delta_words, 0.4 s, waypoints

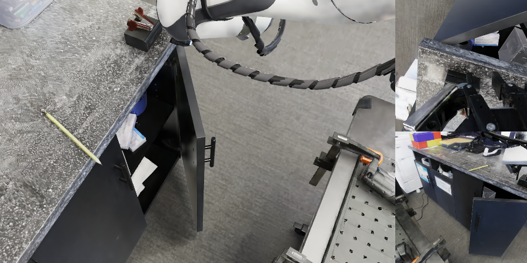R -42 715 632, -32 92 21, -20 15 -97, 27. Camera 798, 0 88 48, 100 0 0

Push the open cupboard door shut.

R right 53 down 21 near 43 tipaway 4 ccw 9 tipright 5 close 11
